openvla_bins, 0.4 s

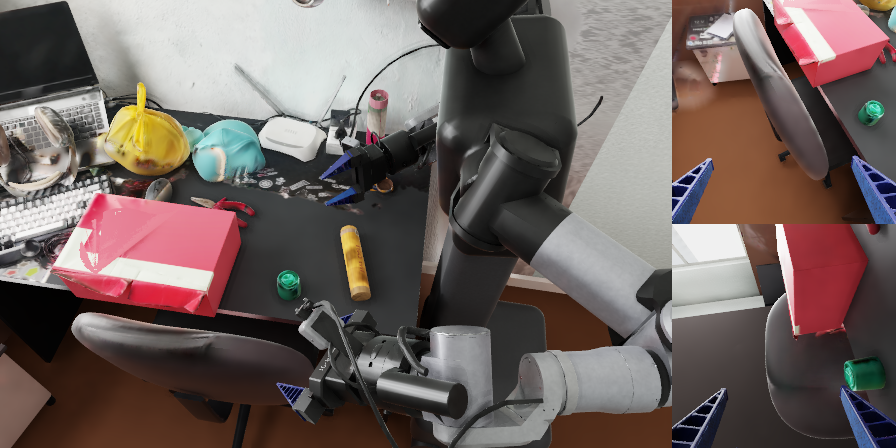R -21 -78 1236, -88 41 -24, 10 65 76, 84. L -50 194 801, -69 2 72, 52 -68 52, 103. Camera 1092, 0 -61 -79

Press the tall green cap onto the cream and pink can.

112 191 111 254 13 127 210 128 128 128 128 128 128 255
